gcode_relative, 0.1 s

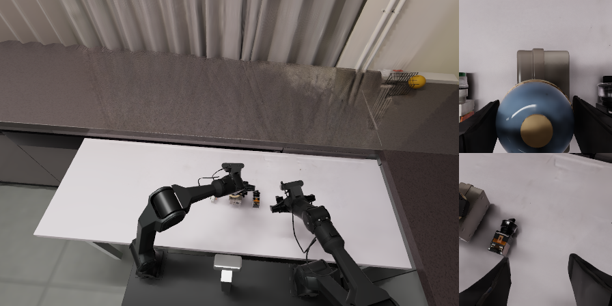R 243 -192 175, 62 24 -75, 36 -93 1, 47. L 307 -4 81, 36 -2 -93, -2 -100 2, 61. Camera -164 -8 1015, 57 4 -82, 9 -100 2

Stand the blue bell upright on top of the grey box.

T1 G91 G1 X0.0 Y0.0 Z0.0 A0.0 B0.0 C0.0 S47.5
T2 G91 G1 X0.0 Y-0.5 Z-0.7 A0.0 B0.0 C0.0 S50.6
